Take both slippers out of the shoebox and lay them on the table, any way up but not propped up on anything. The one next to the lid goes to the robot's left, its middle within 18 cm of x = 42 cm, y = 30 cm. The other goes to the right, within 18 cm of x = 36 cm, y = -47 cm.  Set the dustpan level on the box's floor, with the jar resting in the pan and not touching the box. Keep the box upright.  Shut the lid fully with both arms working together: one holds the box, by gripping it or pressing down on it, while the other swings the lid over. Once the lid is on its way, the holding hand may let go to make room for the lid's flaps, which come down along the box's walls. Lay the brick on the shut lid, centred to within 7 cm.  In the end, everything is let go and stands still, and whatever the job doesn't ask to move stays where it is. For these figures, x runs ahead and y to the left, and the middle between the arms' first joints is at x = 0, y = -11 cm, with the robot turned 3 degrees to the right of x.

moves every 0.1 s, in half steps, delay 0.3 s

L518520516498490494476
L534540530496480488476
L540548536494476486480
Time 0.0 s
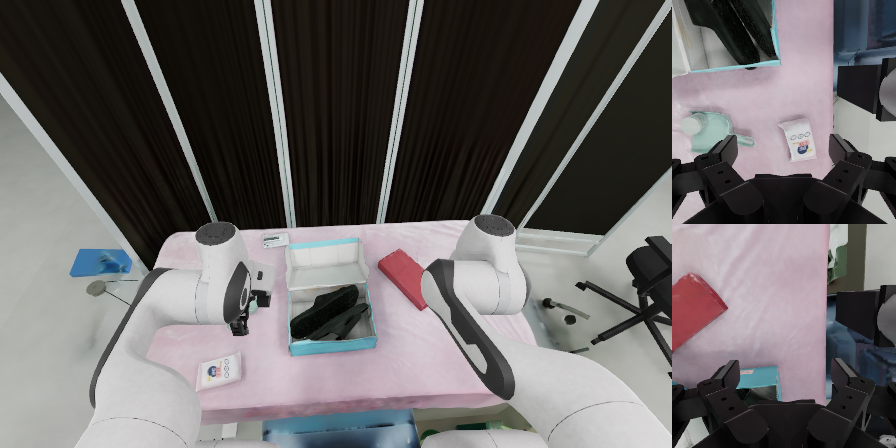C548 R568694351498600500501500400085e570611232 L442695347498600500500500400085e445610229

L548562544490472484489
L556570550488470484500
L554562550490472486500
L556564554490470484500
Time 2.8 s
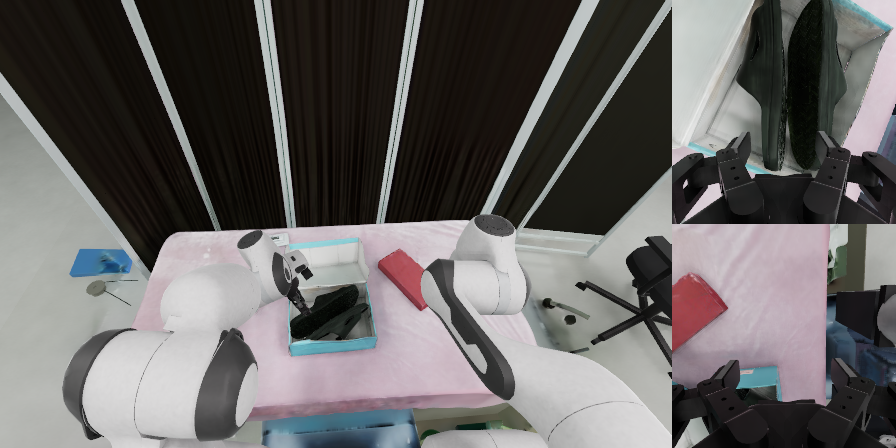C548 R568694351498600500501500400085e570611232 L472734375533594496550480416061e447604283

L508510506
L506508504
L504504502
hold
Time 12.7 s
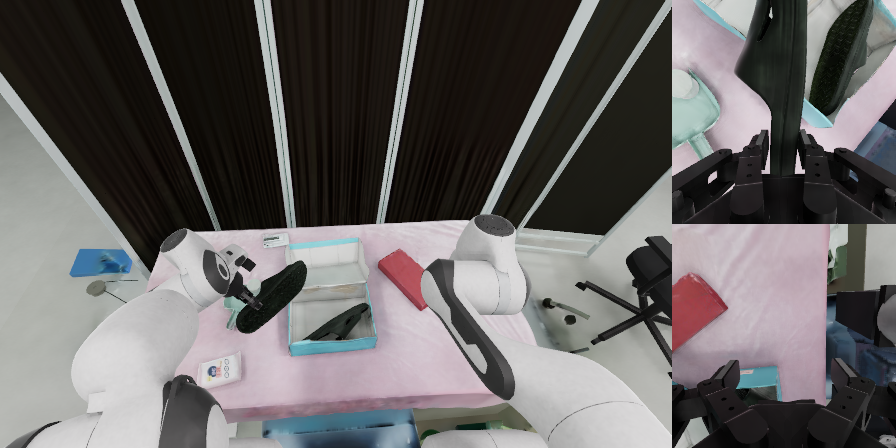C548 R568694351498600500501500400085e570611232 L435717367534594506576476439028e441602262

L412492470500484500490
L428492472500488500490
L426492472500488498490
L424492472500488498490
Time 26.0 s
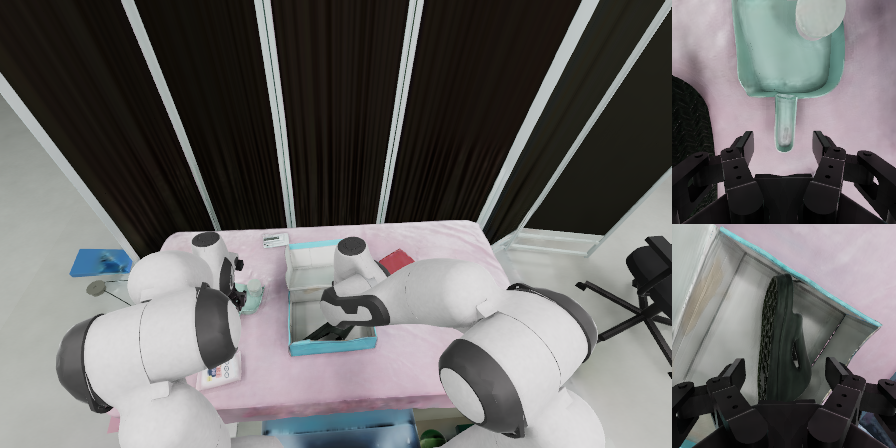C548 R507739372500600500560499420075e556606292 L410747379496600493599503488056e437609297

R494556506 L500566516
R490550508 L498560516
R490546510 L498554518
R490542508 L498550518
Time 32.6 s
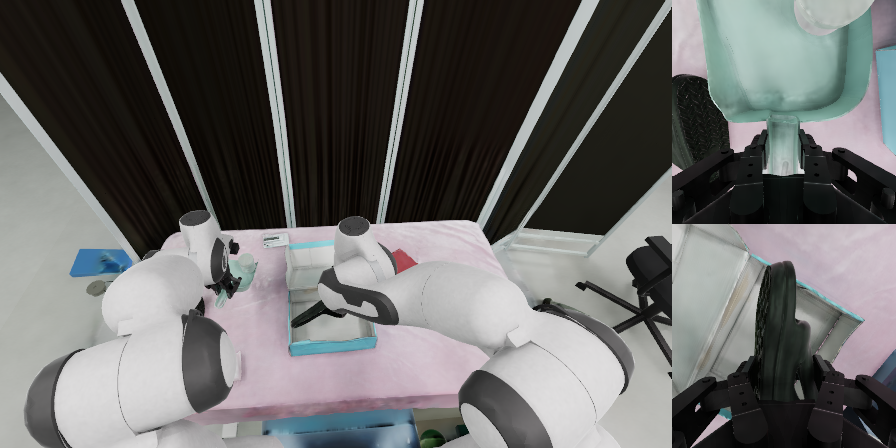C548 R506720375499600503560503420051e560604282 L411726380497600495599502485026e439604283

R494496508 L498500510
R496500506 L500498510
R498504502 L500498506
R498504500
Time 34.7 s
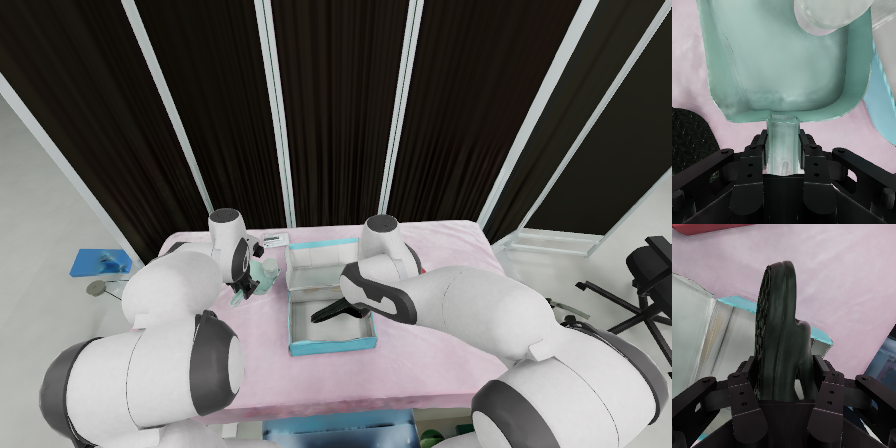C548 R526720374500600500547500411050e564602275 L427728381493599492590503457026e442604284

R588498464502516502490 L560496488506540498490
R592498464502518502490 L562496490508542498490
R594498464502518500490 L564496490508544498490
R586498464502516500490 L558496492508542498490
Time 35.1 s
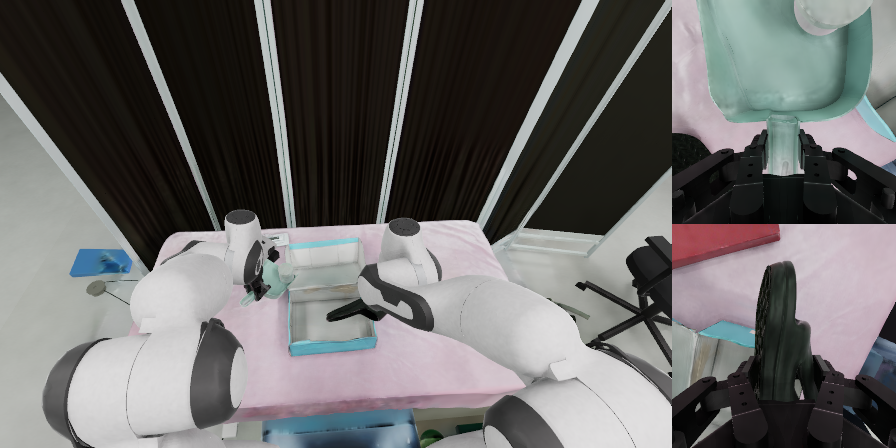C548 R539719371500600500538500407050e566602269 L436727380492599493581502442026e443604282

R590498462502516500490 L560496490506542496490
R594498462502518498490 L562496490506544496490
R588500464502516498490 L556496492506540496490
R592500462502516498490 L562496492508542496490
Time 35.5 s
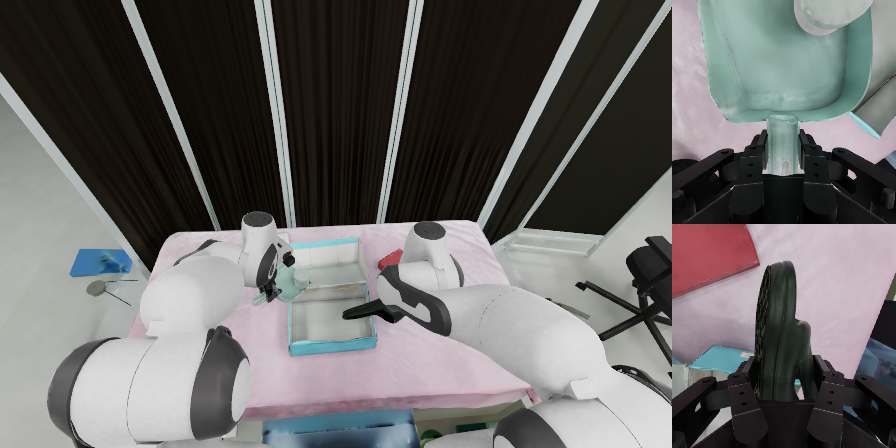C548 R551719368499600500529500404050e568602264 L446727379491599494569502428026e445604281

R594500462502516498490 L566496492508544496490
R588500464502514496490 L560498492508540496490
R590500462502516496490 L562498490506542496490
R592502462502516496490 L562498490506544496490
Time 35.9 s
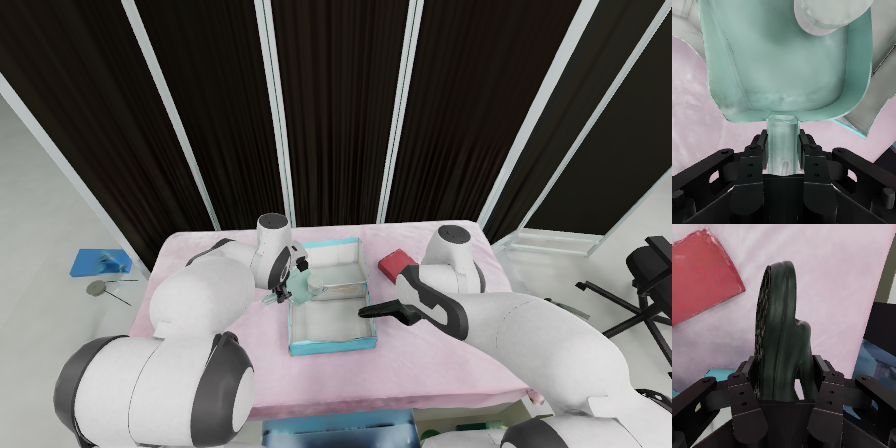C548 R563719366498600500519500402050e569603259 L455727379491599496555502416026e446604280

R584502464500514498490 L556496492506540496490
R588508462500514498490 L560498492506542496490
R590512462500516498490 L564498494506544496490
R582514464500514498490 L558498496506540496490
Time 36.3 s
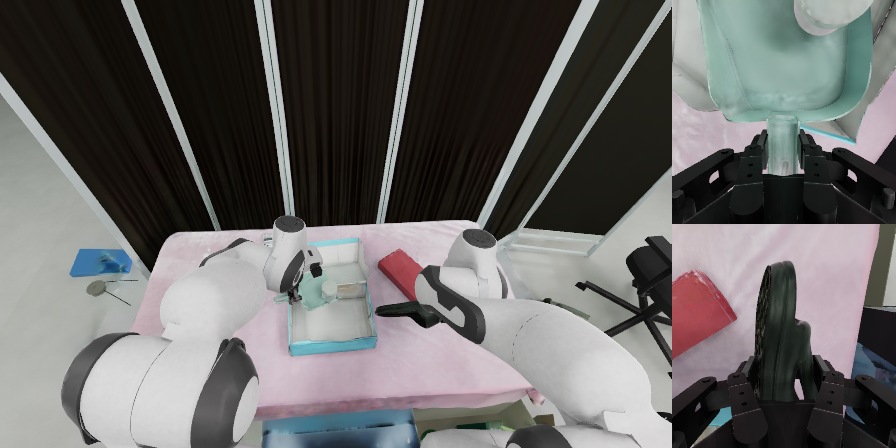C548 R577719363499600500509500400050e569603256 L465727378491600498538501408026e448604280

R576532466500514498490 L562510496506542496490
R572548470502512496490 L564522498506544496490
R560556476502510496490 L558528500504540496490
R546572482502506496490 L542556500504530496490
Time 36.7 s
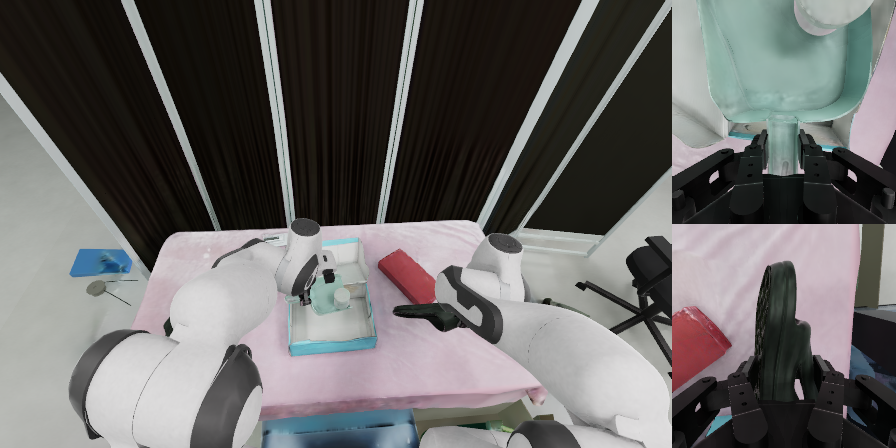C548 R589720359498600499500499400050e570603256 L474727377491600500521502402026e449604280

R532582488 L526580502502522496490
R524592490502502496490 L516600504502518496490
R516572492 L508582504502514496490
R512574492 L506584504502510496490
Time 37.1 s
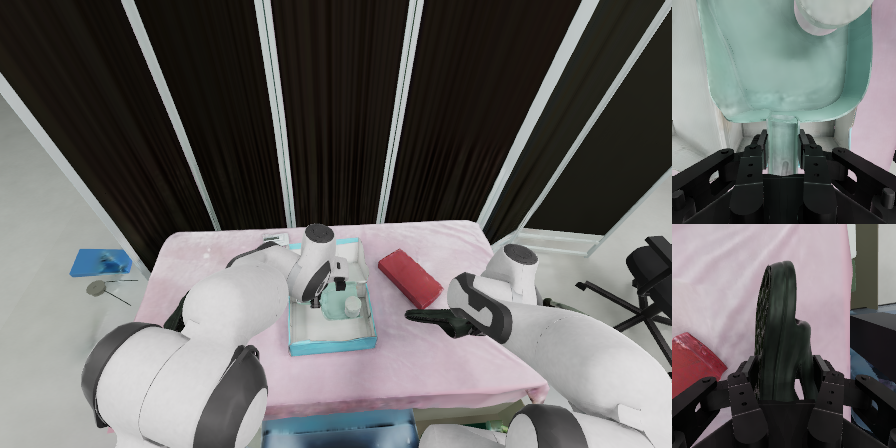C548 R596727357499600500494500400050e570603260 L481732376491600502507502400026e451605283

R508576496 L504586506504506496490
R506580496 L502588506504504496490
R504570494 L500574506504502496490
R504566494 L500568504504502496490
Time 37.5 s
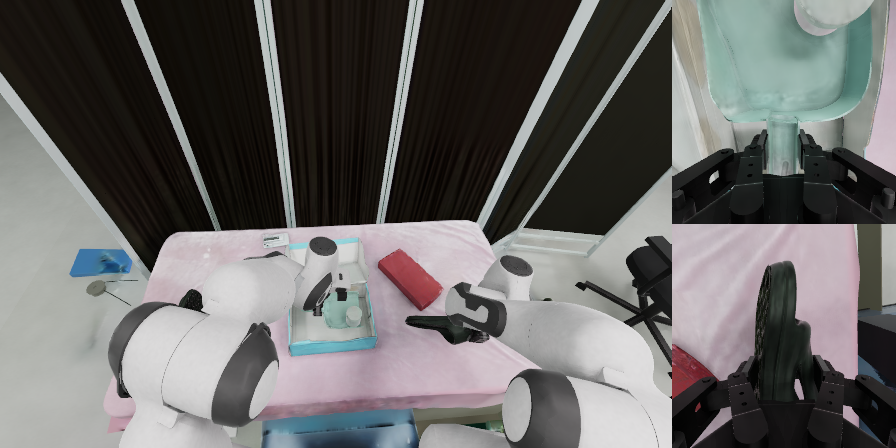C548 R598737357499600500493500400050e572602269 L482744376491600501502501400026e453607292

R502556496 L502558506504500496490
R500550496 L504552508506500496490
R498544496 L504546508506500496490
R496538496 L506538508506500496490
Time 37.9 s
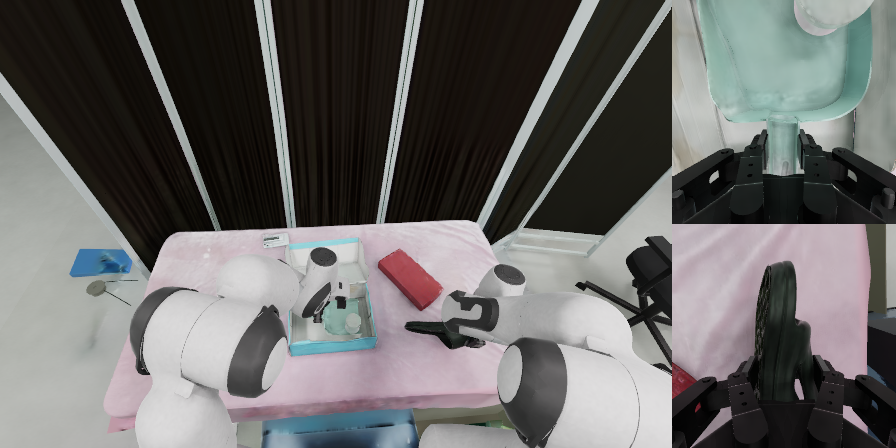C548 R599746356500600499493499400050e574603277 L482755376491600501501501400026e454611299

R496532496 L506532508504500496490
R494528496 L508526508504500496490
R494526498 L508524510504500494490
R494526498 L508524512506500494490
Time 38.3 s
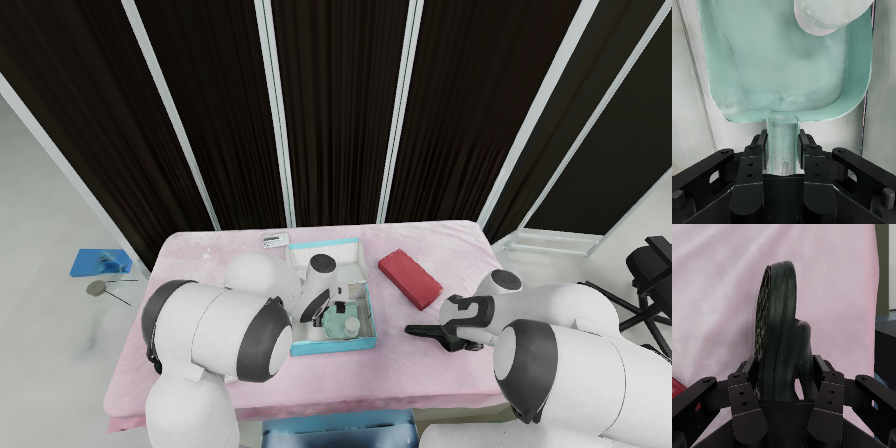C548 R599751356500600499493499400050e575603283 L482760375491600501502501400026e455613304

R494526498 L506524512506500496490
R494520498 L506520512506500496490
R494516496 L506514510
R494510498 L508510510
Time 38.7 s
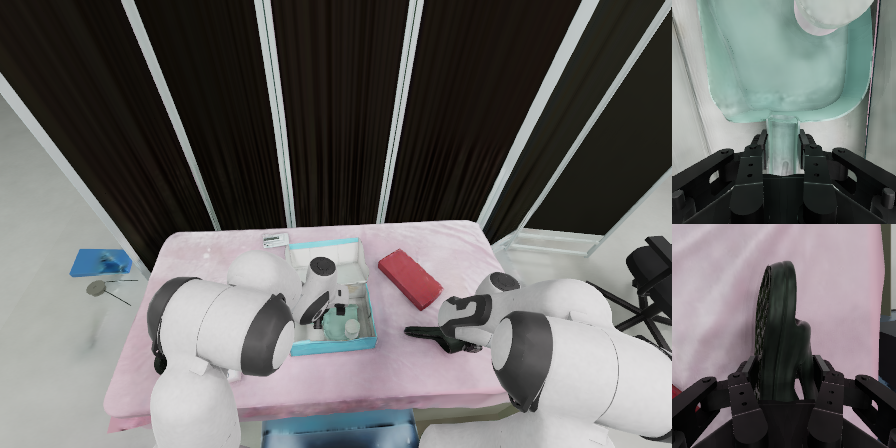C548 R599754356500600499493499400050e575604286 L482763375491600501502501400026e455614306

R494508498 L508508510
R494508498 L508508510
R494508498 L508508510
R496508496 L506506508
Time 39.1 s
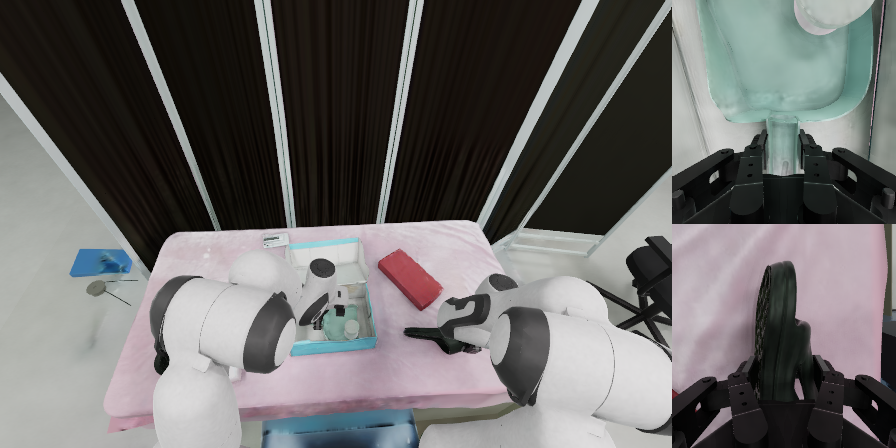C548 R599754356500600499493499400050e575604287 L481764376491600501501502400026e456615307

R496506494 L504504504
R496504494 L502502504
R496504494
R498502496
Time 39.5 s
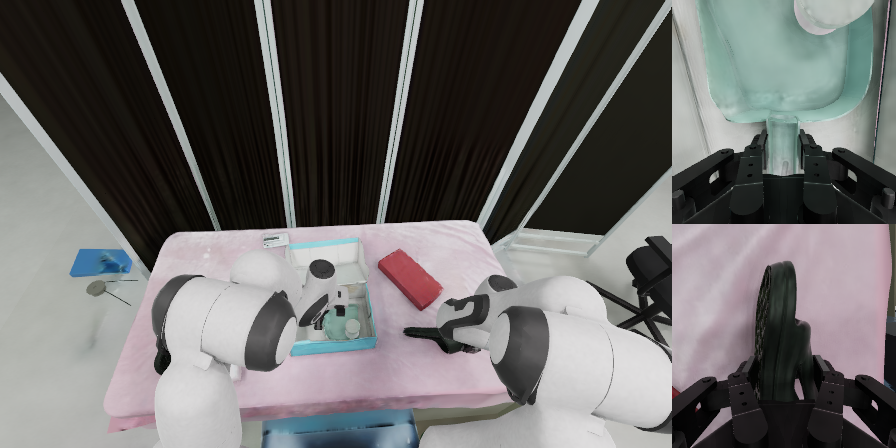C548 R599755357500600501494501400050e575604288 L482765377493600503502503400026e456615307

R498502496
R498502496
hold
R500502498498498502518 L500502500500500500521
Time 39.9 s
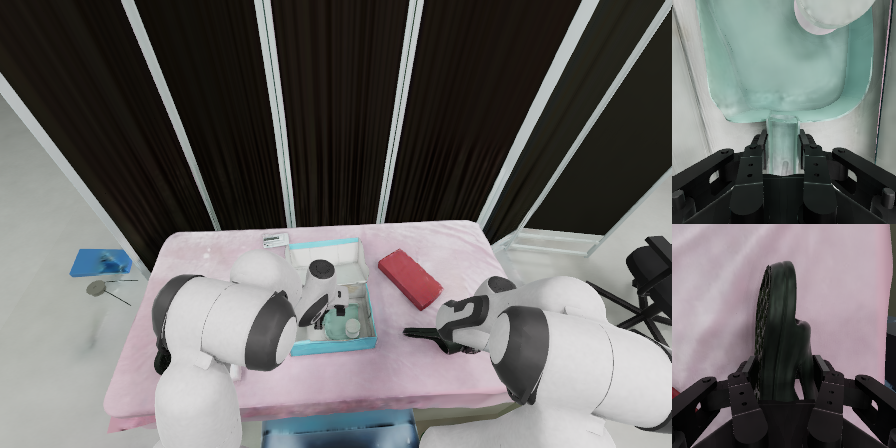C548 R599755356500600501494501400050e575604288 L482765377493600503502504400026e456615307

R500500498498498502518 L500502500500500500521
R500500498498500500518 L500502500500500500521
R500498500498500500511 L498500498498500500513
R502496504 L498496498
R502496504 L498494498
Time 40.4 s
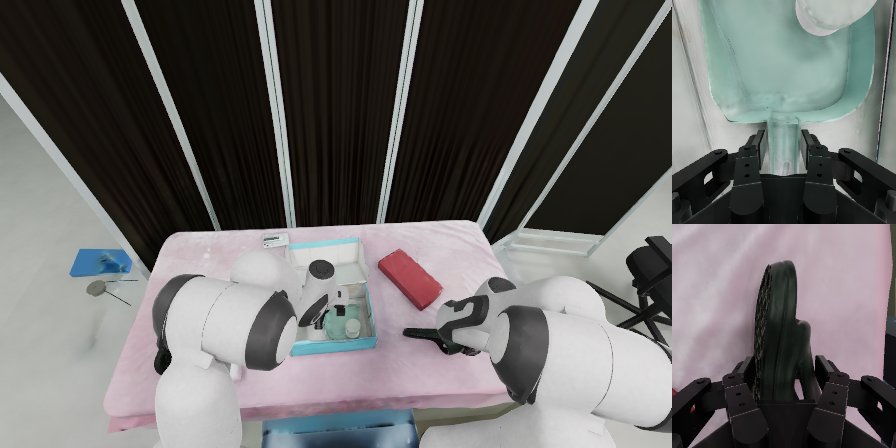C548 R598756356500600500495500400066e575605288 L483765377493600504502504400043e456615308

R502496504 L498494496
R502496504 L498494496
R502496504 L498494496
R502496504 L498494496
R502496504 L498494496
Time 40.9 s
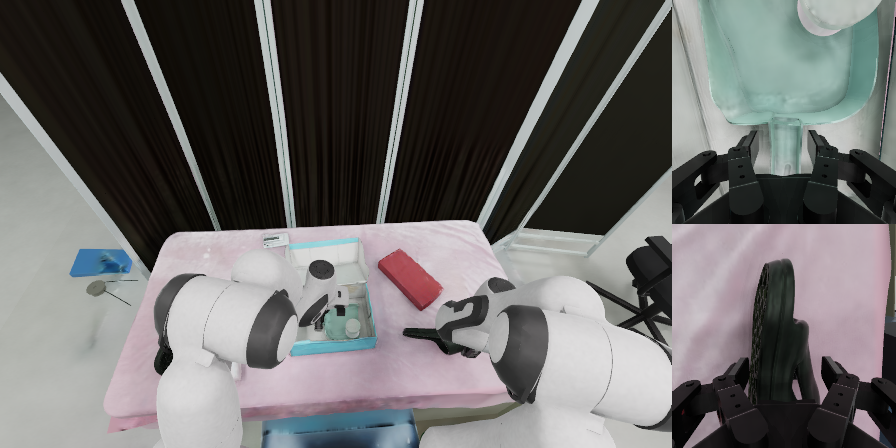C548 R598756355500600500495500400068e575605288 L483766377493600504502504400047e456616308

L498494496
R500468500 L498486496
R500440498 L498476496
R500412500 L500468496
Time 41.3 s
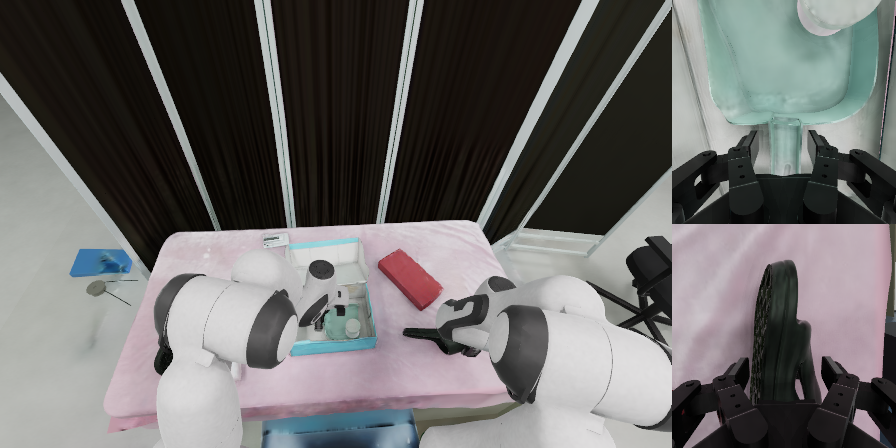C548 R598756356500600500495500400068e575604287 L483766377493600504502504400047e456616308

R502420498 L500472498
R498414500504506502500 L498470496
R494412500500510504500 L496470496
R492410504498512506500 L496470494
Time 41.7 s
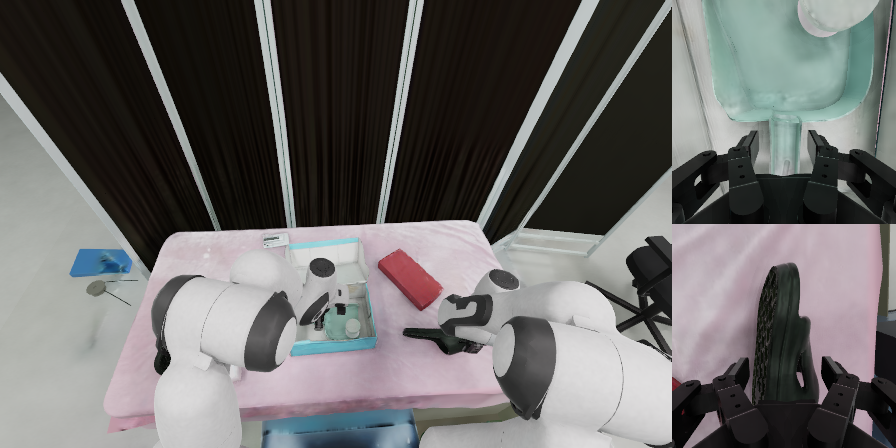C548 R598748357500600498496498400068e574603280 L483763377493600503503503400047e456615306

R478428520494522512500 L496462494
R462448534490532520500 L496458492
R448472546486538526500 L494452492
R440486556482540528500 L494450492
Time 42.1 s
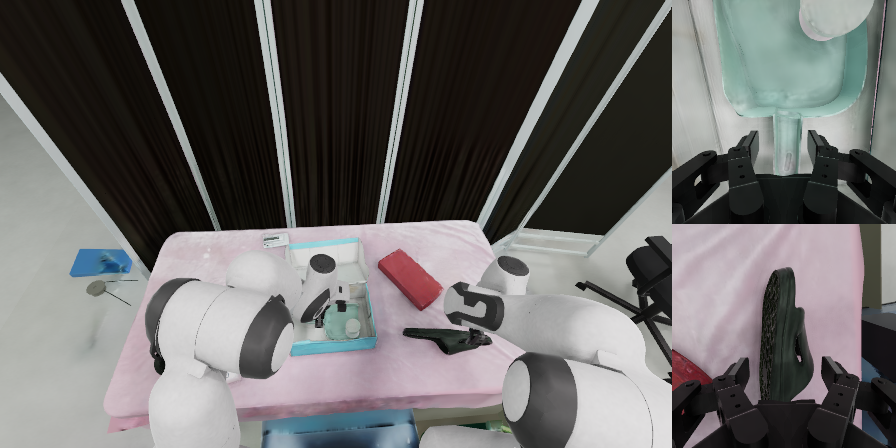C548 R597735358497600497490497401068e573602271 L483759378493600503503503400047e455613303

R440496562480542528500 L494448490
R442502566480542528500 L494450488
R444504568480542528500 L494450486
R446502568480542530500 L496452482
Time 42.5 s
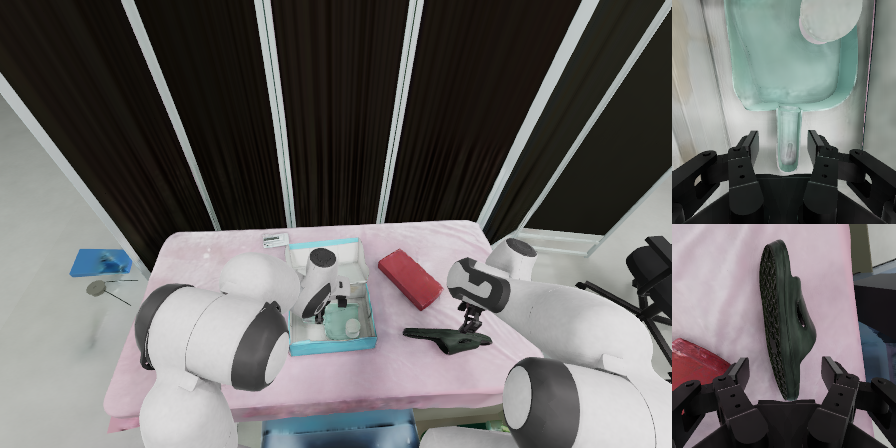C548 R589729364482598492472488405068e573602273 L483752378493600503503503400047e454610299

R446500568478542530500 L496456476
R448500568478542530500 L498458468500502498500
R446500570478544528500 L500466460500500498500
R446502572478544526500 L502470452500498496500
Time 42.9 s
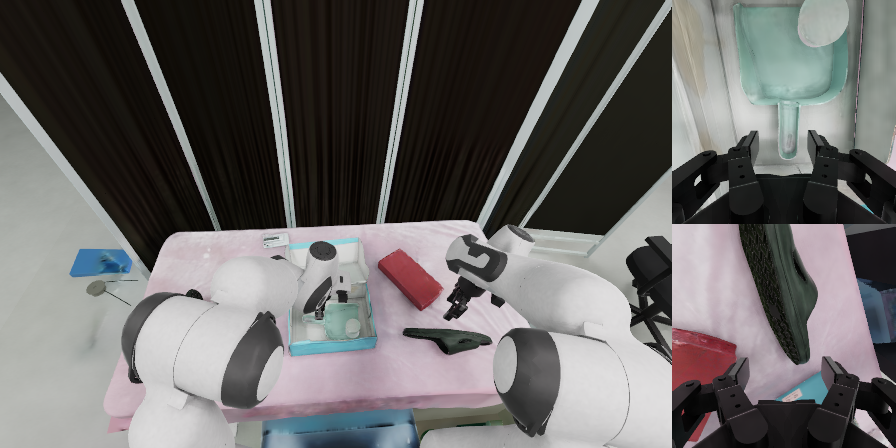C548 R581728372466593488456473414068e574603283 L484745378493600503503503400047e453608293

R444504572476542526500 L504478448
R442506574474542526500 L504484444500498496500
R440510576472542524500 L506490442
R440514578472542522500 L506494442500498496500
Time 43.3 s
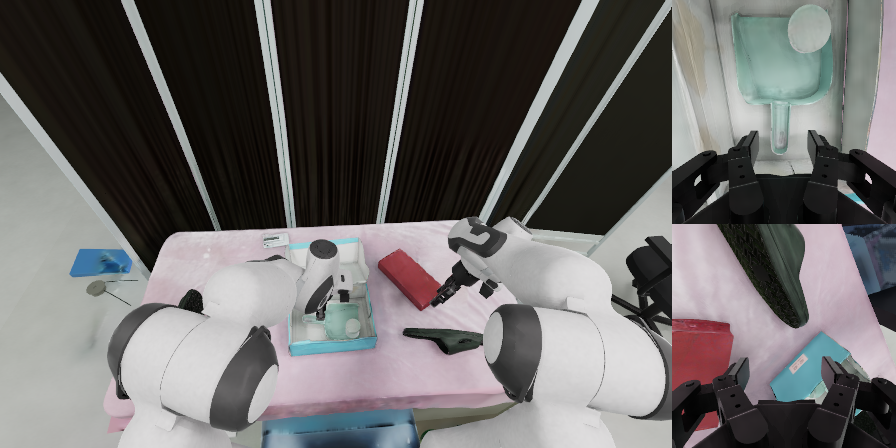C548 R573726380451586488444458428068e574606292 L485741374494600503505503400047e452606288

R440518580470542522500 L508496442
R438520580468540522500 L510496444502496496500
R440524582466540520500 L512496444502496496500
R440526582464538518500 L514494446504494496500
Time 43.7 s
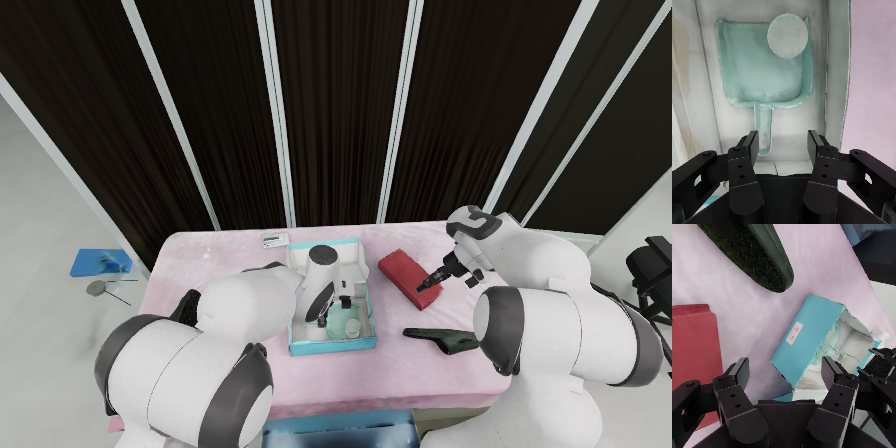C548 R564726389439578488437442448068e574609302 L487740367496600501506502400047e452604282

R440530584462538518500 L514496446504494496500
R438532586462536518500 L514498446504494496500
R438534588460536516500 L512506450504494496500
R438536588460536516500 L512514454506492496500
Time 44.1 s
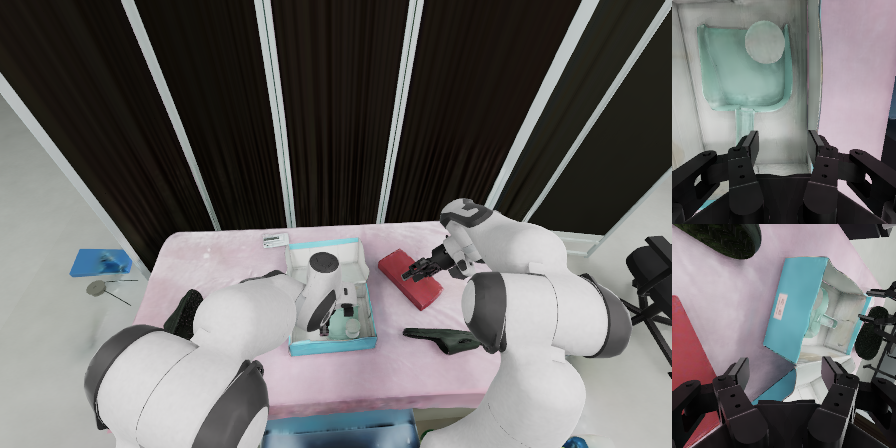C548 R554728398429569487436429471068e574614312 L489739360497600500507500400047e452604278

R438536588460536516500 L510526464506492496500
R440536588460536516500 L508536472506494496500
R440540588460534516500 L506544482506496496500
R442540584462532514500 L504546490506496496500
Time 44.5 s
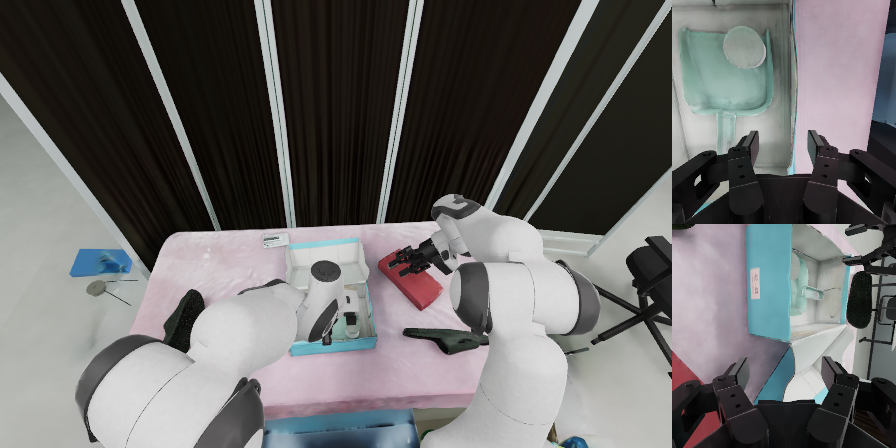C548 R544731408422561487439421497068e573622322 L490741354498600499509500400047e451603274

R456536570470526512500 L506542496504496496500
R466542552480518508500 L506538500
R474544538488514506500 L506532502
R480542530492512506500 L506528504
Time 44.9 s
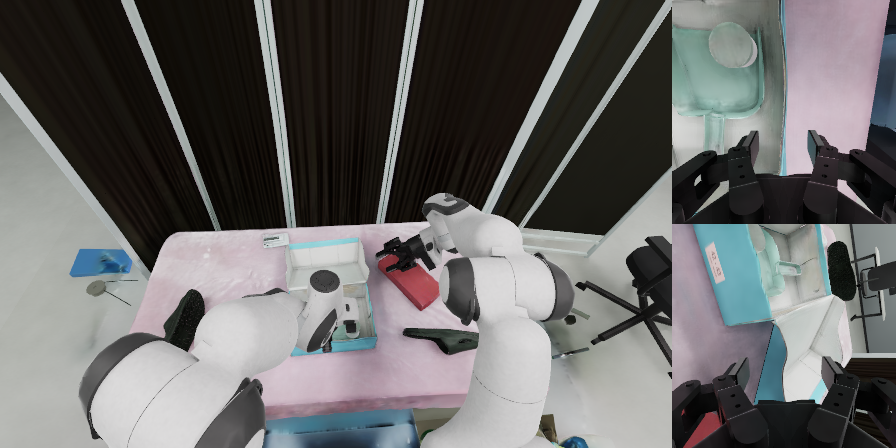C548 R535736418417554488445419521068e572629330 L490745352499600500510500400047e452603276

R484540526494510504500 L506526504
R488536526496510502500 L504524504
R490532526498508502500 L504522504
R490530526498510500500 L504520504
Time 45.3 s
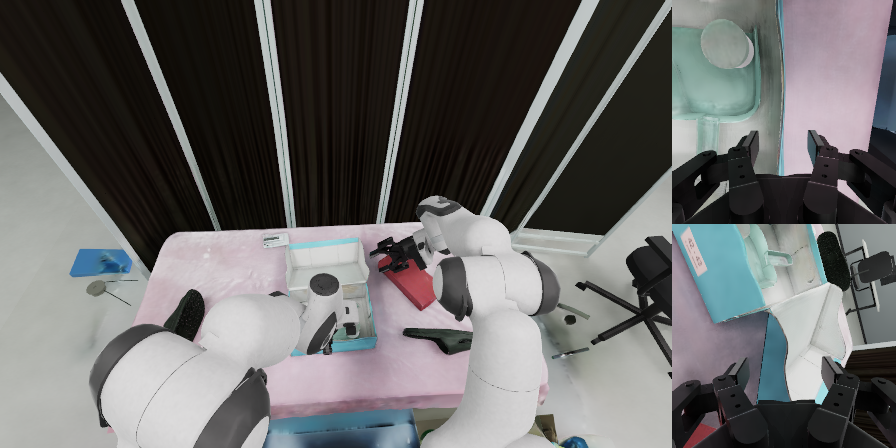C548 R531741420415551487448419527068e572634334 L491748351499600500510500401047e453604278

R490528526498510500500 L502520504
R490530526498510500500 L502520504
R492530528500510500500 L502518504
R494526528500510498500 L502518504
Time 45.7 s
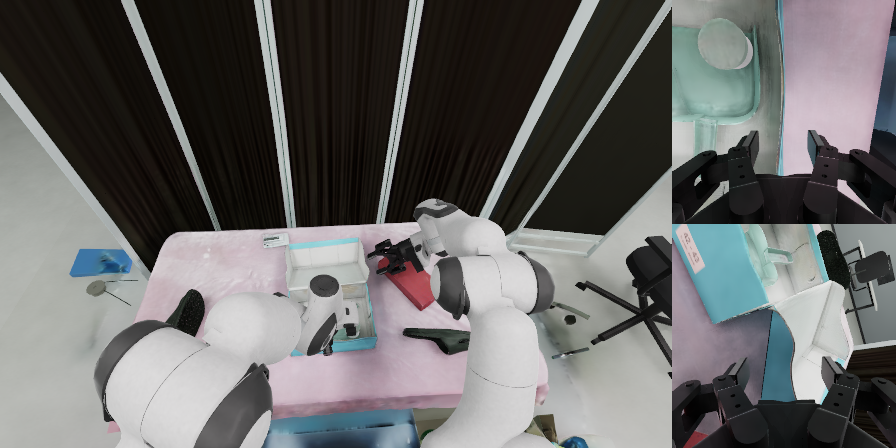C548 R529744420414549487449419529068e572637336 L491749351500600500510500401047e453604280

R498522526500508498500 L502516504
R500518524502508498500 L502514506
R502516524502508498500 L502514506
R502514524502508498500 L502512506506498500500
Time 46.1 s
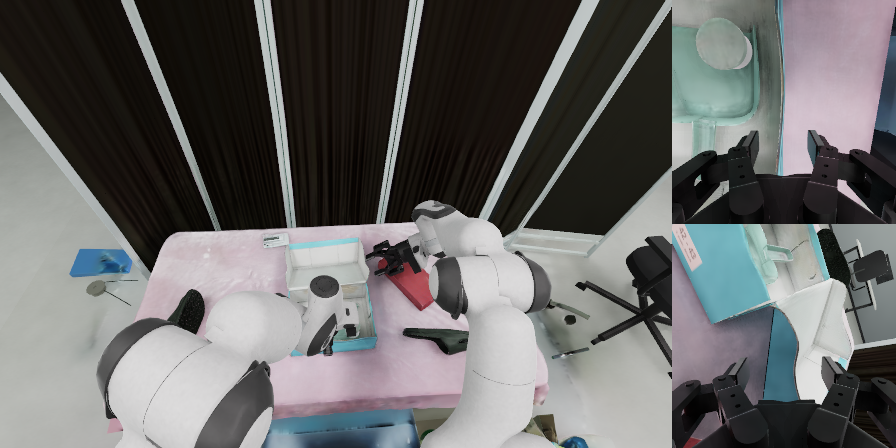C548 R528745420414549487449419530068e571638337 L491750351500600500510500401047e453604280

R502514524502508498500 L500512502
R500512520500508500500 L498510500
R500510512 L498504500
R500506506
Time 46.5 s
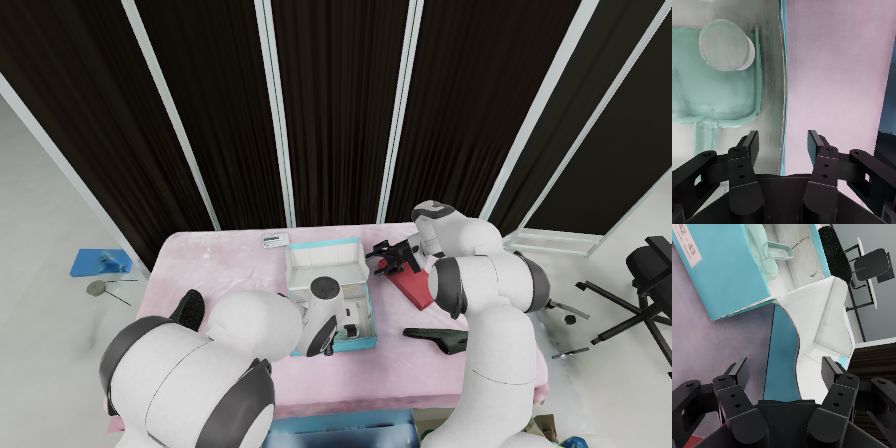C548 R528746422414550488449419530068e571638337 L491751352500600502511502401047e453604281

hold
L498496502
R502496500 L498498500
R502496500 L498498500
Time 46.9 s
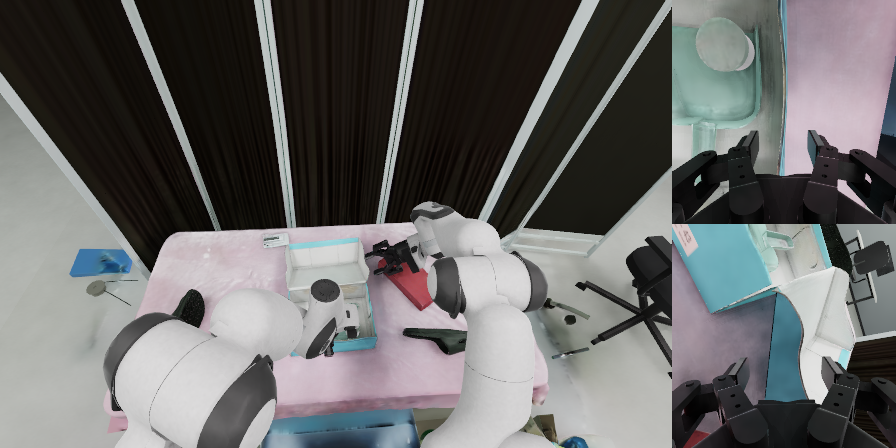C548 R528748423414550490450419531068e571639338 L491752352500600502511502401047e454605282

R502496498
hold
hold
hold
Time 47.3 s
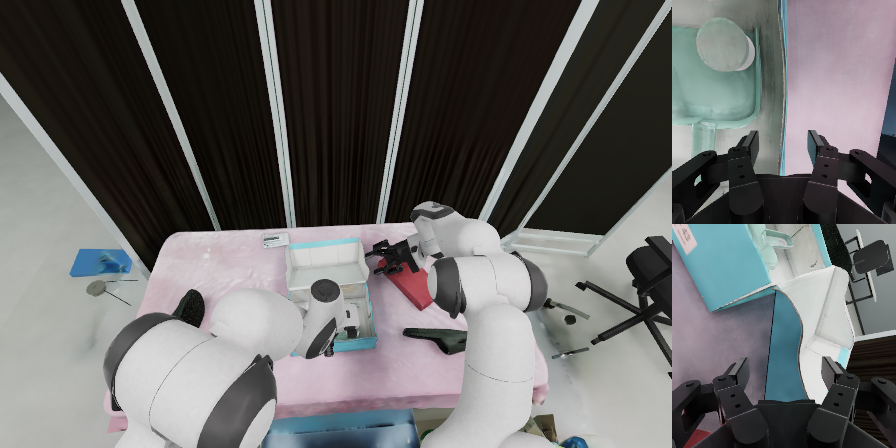C548 R528748424414550491450419531068e571639338 L491752352500600502511502401047e454605282

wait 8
R486506496 L498498500500500500460
R472514492 L498498500500500500460
R460520492 L498498500500500500460
R454528492 L498500498500500500467
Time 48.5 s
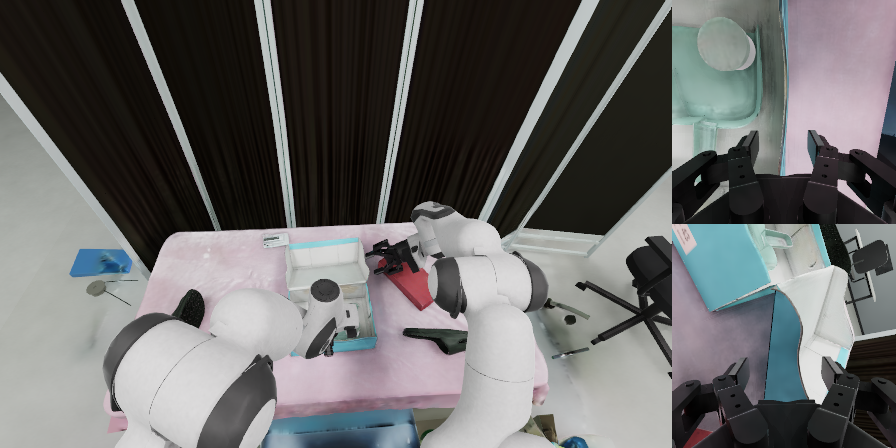C548 R528748424414549491450419531068e571639338 L491751352500600502511502401043e454605282

R452534494 L500500498500500500476
R452538496 L500500500500500500486
R456540498
R460540498
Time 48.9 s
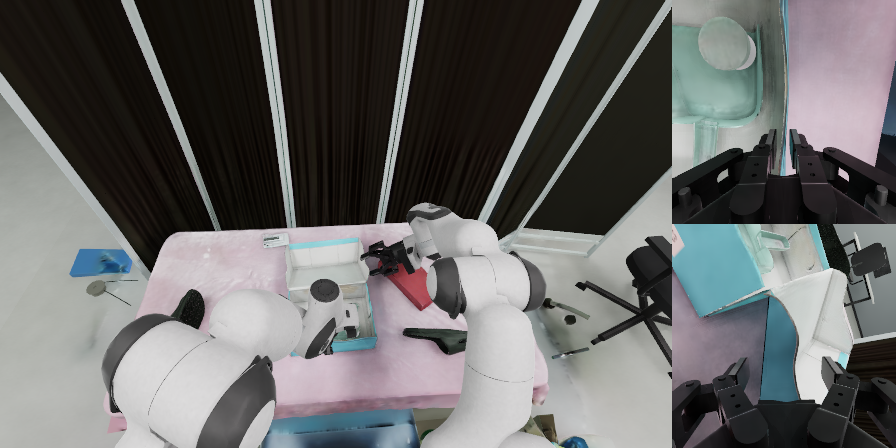C548 R522749422413549490451419532068e570640338 L491751352500600502511502401005e454605282

R468536500
R474532500
R484520504
R490510506
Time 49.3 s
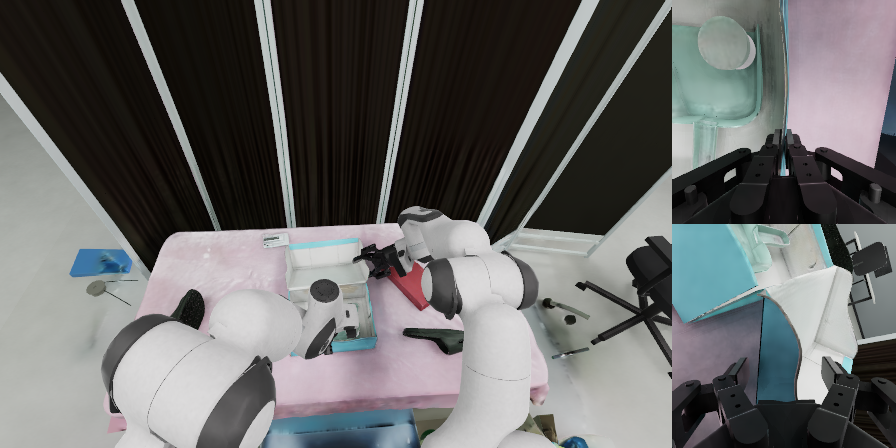C548 R516752421413549490451419532068e568641339 L491751352500600502511502401004e454605282

R494498506514496498500
R496488506526490500500
R496480504534484500500
R496474502538480502500
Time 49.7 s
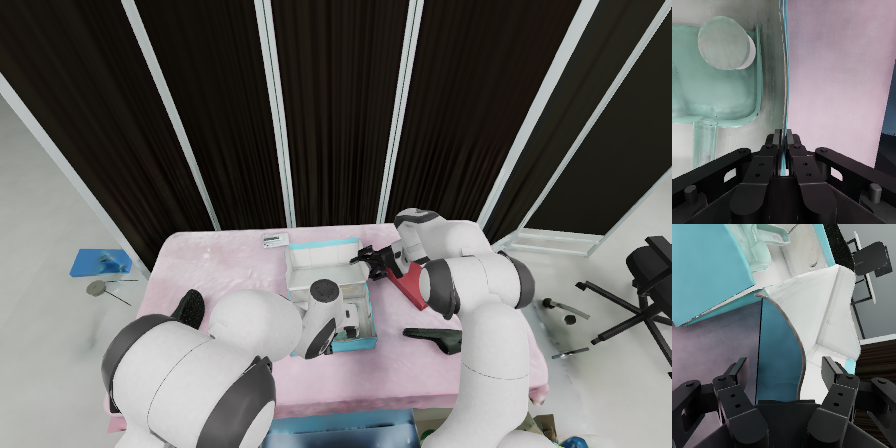C548 R514753421413549489451419532068e567641339 L491751352500600502511502401004e454605282

R496472498540480502500
R498472492540478502500
R500472486540478502500
R502472482540478502500
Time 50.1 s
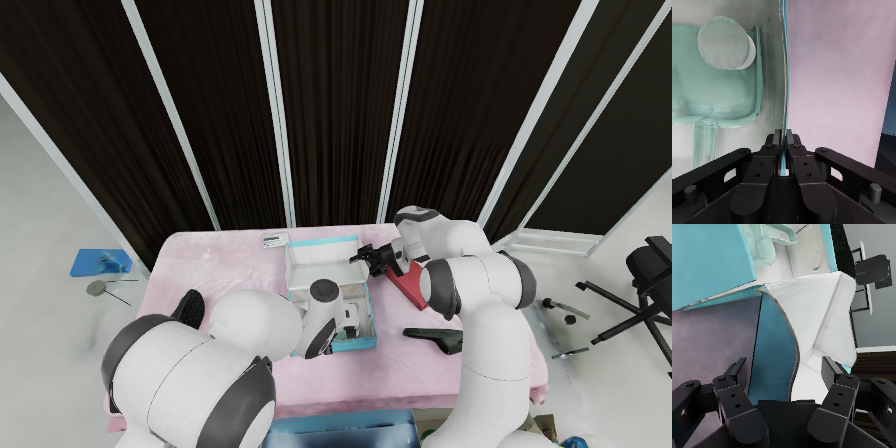C548 R514750422413549490450414515068e567640338 L491751352500600502512502401004e454605282

R504470478540478502500
R504470476538478500500
R506470472538478500500
R506472470538476500500
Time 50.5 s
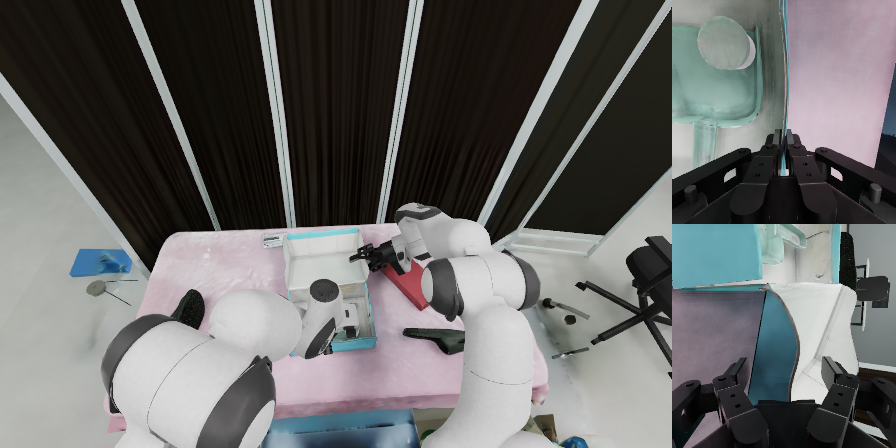C548 R514746422413548491452413494068e568637336 L491751352500600502512502401004e454605282

R506474468540476500500
R506476466540476500500
R508476462540476500500
R508478460540476500500
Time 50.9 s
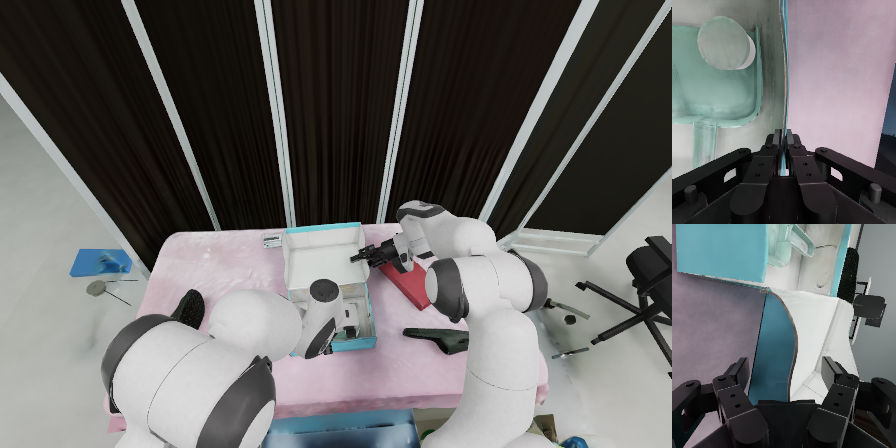C548 R514741420413548491455415474068e568633334 L491751352500600502512502401004e454605282

R508480458540474500500
R508480458540474500500
R508482458542474500500
R508482456542474500500
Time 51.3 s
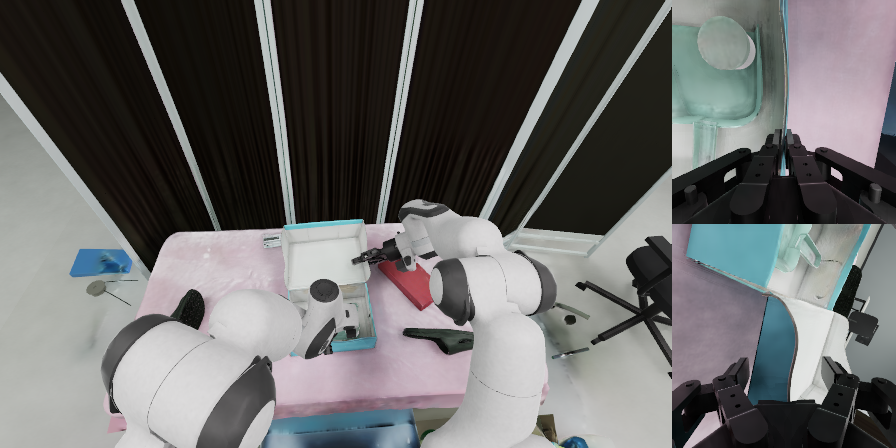C548 R515737417413548492460421453068e569630331 L491751352500600502512502401004e454605282

R508486454542474500500
R510488454542474500500
R510490452544472500500
R510492452546472500500
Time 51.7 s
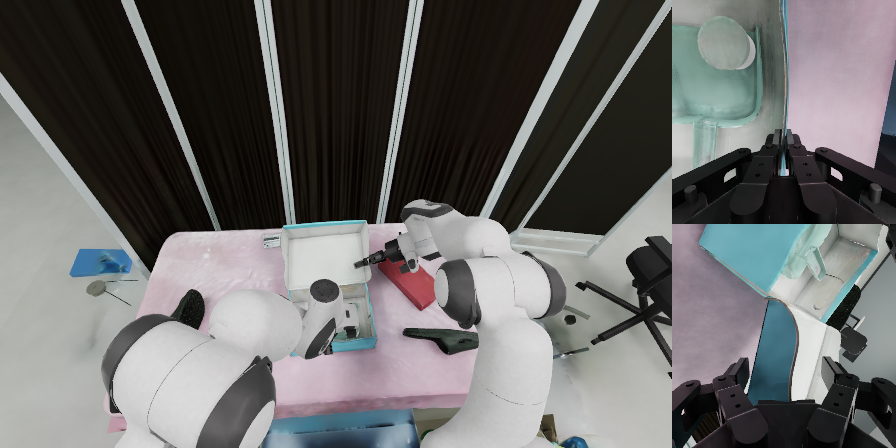C548 R516734414413548492468431435068e570626327 L491751352500600502512502401004e454605282

R510494452546472500500
R510494452546472500500
R510496452546472502500
R512498452548472502500
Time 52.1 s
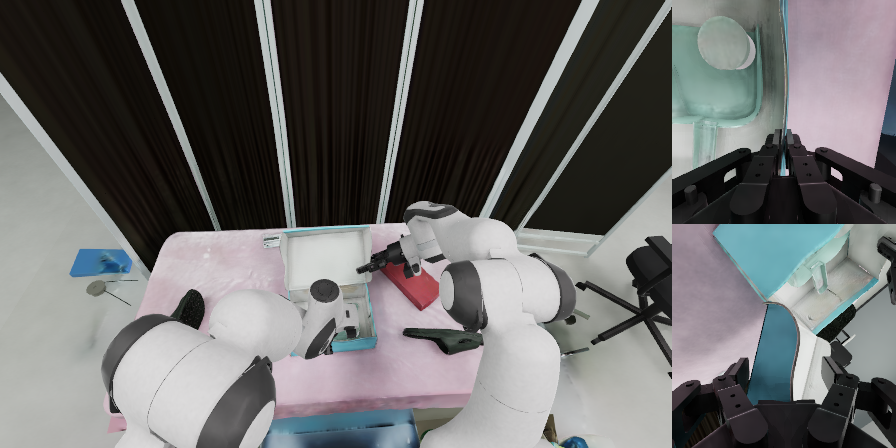C548 R517732409413548492478446418068e571623324 L491751352500600502511502401004e454605282

R510502462534478500500
R510502464532480498500
R508504466532480498500
R508504466532480498500
